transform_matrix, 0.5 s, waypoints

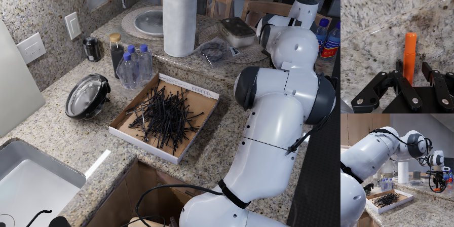R 785 -122 135, 10 0 -99, 58 81 6, 47. Camera -244 78 871, 68 19 -71, 26 -96 0
matrix: -0.809 0.578 0.104 0.785 0.581 0.814 -0.003 -0.122 -0.086 0.058 -0.995 0.135; gripper: 0.047

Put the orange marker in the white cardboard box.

matrix: -0.810 0.578 0.099 0.780 0.580 0.814 -0.011 -0.121 -0.087 0.049 -0.995 0.135; gripper: 0.046
